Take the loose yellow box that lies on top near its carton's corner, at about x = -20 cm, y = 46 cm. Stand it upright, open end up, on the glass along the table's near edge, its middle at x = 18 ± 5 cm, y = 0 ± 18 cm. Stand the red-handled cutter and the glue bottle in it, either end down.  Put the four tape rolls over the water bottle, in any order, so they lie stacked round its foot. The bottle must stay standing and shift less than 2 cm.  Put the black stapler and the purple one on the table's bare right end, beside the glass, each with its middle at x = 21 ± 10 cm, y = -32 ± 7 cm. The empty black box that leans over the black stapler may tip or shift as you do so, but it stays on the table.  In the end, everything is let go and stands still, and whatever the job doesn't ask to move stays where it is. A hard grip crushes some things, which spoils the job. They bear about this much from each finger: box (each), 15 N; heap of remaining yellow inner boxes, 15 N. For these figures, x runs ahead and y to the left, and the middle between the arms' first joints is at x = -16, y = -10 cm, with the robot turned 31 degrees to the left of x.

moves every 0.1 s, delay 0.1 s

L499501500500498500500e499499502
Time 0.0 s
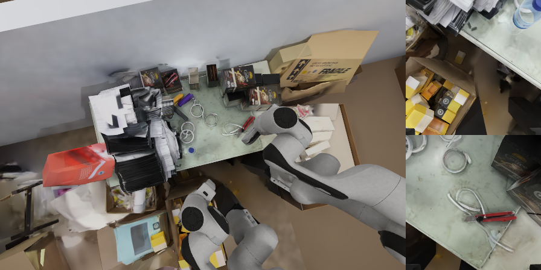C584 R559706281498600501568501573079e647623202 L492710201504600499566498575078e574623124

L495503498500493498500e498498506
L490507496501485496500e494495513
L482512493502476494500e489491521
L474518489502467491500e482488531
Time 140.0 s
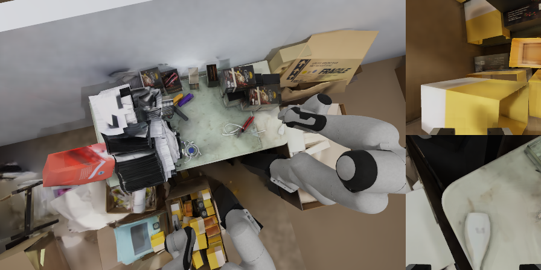C584 R629763294494597476404502529064e619618240 L453822137479581555516558420021e482672110

L498492520
L497492521498502500496
L497493522
L497494523498502500492
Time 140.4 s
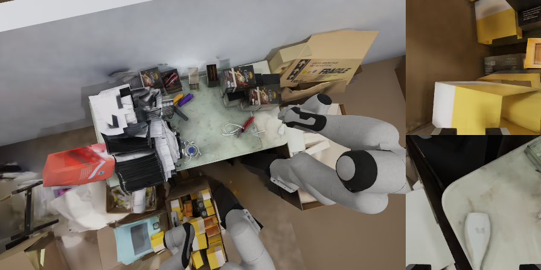C584 R629763294494597476404502529064e619618240 L452820143479581555516558420016e482670113

L497496524
L498495516498501500492
L500495509498501500493
L501493502498501500505
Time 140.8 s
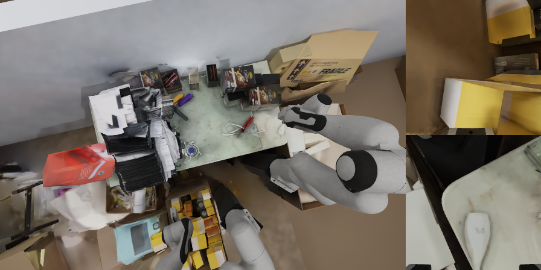C584 R629763294494597476404502529064e619618240 L451818151480581555515558420000e481669116

L502490498498501500505
L502486498498500500505
L502482498498500500505
L501477499499500500505
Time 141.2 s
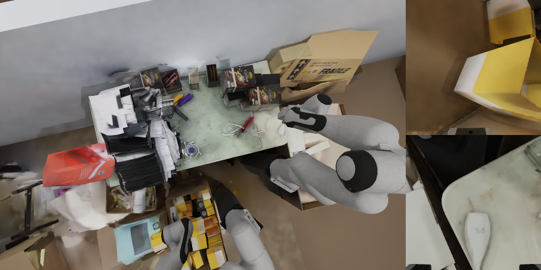C584 R629763294494597476404502529064e619618240 L451816150480581554514557419000e482666117

L501473499499500500505
L502478499499499499505
L503485499500499499505
L503492499500500499505
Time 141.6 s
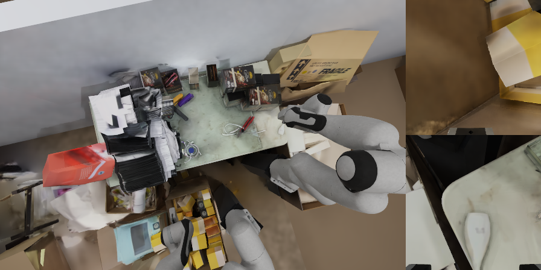C584 R629763294494597476404502529064e619618240 L450810150479582554514557419000e483662118

L503497499500500499505
L502499499500500499505
L501500499500500499505
L501500499500500499505
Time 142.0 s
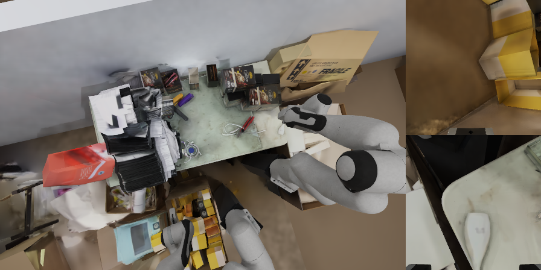C584 R629763294494597476404502529064e619618240 L451809150479582554514557419000e484660118

L500500499500500499505
L500500500500500499505
L500500500500500500505
L500500500500500500505
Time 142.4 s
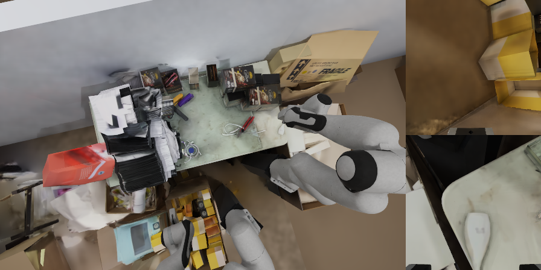C584 R629763294494597476404502529064e619618240 L451809150480582554515557419000e484660118

L500500500500500500505
L504491499500500500527
L507481499500500500527
L512466498500500500515
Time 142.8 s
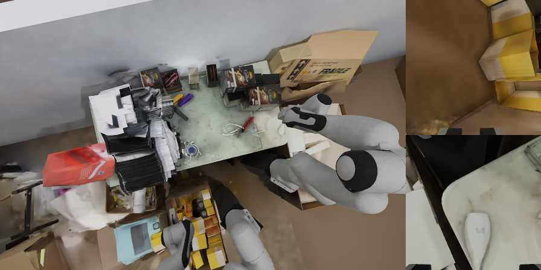C584 R629763294494597476404502529064e619618240 L452808150480582554515557419027e486658118

L516453496
L519444496
L521440496
L520444497
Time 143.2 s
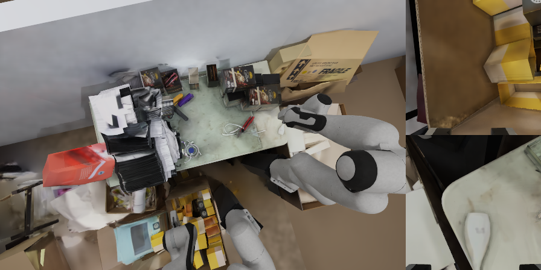C584 R629763294494597476404502529064e619618240 L455798149481583553515556418027e491650119

L518450499
L513465501
L508478503503500501500
L504488504503500501500
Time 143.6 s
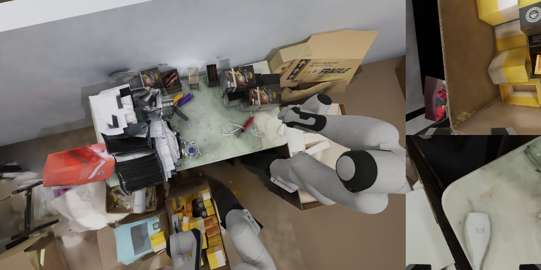C584 R629763294494597476404502529064e619618240 L460785147480584551515554417027e500638124

L501494505504500501500
L500496505504500501500
L498497504504500501500
L498497502
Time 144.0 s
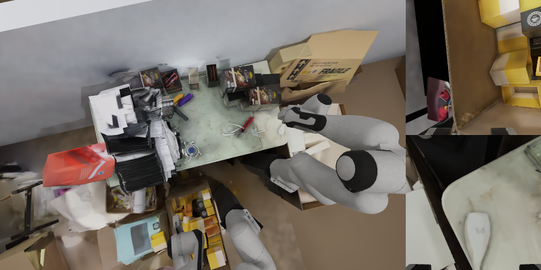C584 R629763294494597476404502529064e619618240 L460784148481583553515556418027e502636125

L499498501
hold
hold
hold
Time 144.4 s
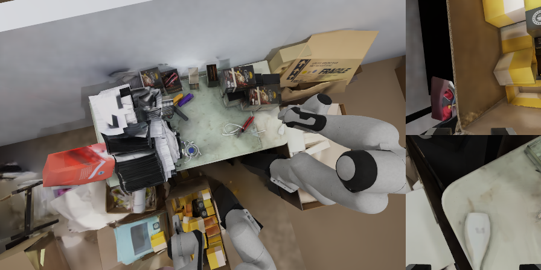C584 R629763294494597476404502529064e619618240 L460784149480582554514557419027e503636125

Le500500501
L501501499499502501500e500500501
L502501499498505502500e499500500
L504502498497509504500e499501499
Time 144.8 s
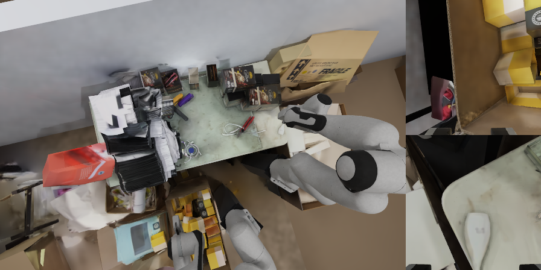C584 R629763294494597476404502529064e619618240 L460784148480582554514557419027e503635125

L506504497495513505500e499501498
L508505495494517507500e499502497
L510506493493520508500e499503496
L511507491492523509500e499503494
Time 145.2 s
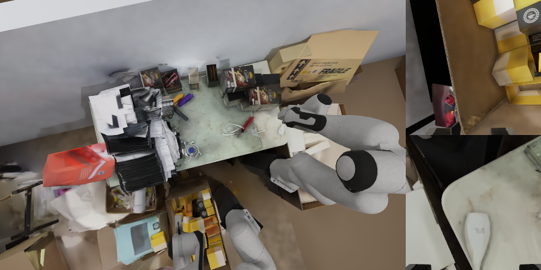C584 R629763294494597476404502529064e619618240 L462784148483582555499555417027e503635125

L512509489491526511500e498504493
L513510489490529512500e498505492
L513510489490532513500e497506491
L513511489490534514500e497507490
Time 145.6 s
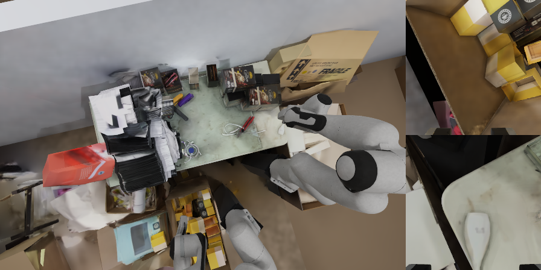C584 R629763294494597476404502529064e619618240 L465785146488584553471548417027e503635124

L513512490490537515500e496508489
L512513490491539515500e495509487
L512513491491541516500e495510486
L511514492492543517500e494511485
